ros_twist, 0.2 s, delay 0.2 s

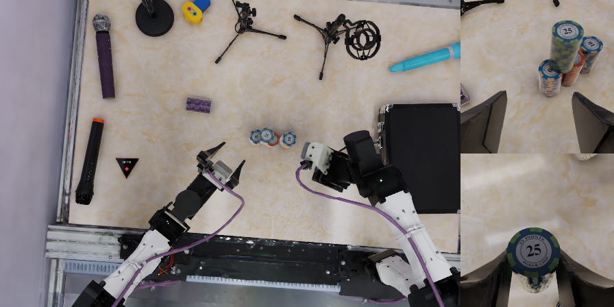R 249 -132 109, 6 52 -85, 97 -24 -7, 38. L 273 117 142, 80 -57 -17, -58 -81 0, 66. Camera 217 116 1281, 5 0 -100, 7 -100 0

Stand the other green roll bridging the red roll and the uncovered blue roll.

right_twist: {linear: {x: 0.079, y: 0.080, z: 0.076}, angular: {x: 1.06, y: -0.29, z: -0.02}}
right_gripper: {position: 0.027}
left_twist: {linear: {x: 0.000, y: 0.000, z: 0.000}, angular: {x: 0.00, y: 0.00, z: 0.00}}
left_gripper: {position: 0.066}
